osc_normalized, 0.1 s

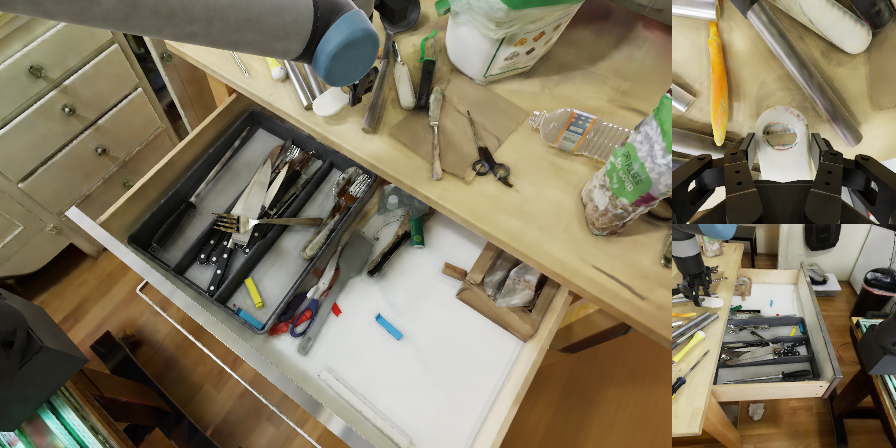R 678 -111 266, 0 0 -100, -24 -97 0, 48. Camera 241 -459 833, 35 29 -89, 65 -76 0

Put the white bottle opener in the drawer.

[-0.067, -0.099, 0.018, -0.001, -0.012, -0.061, 0.82]
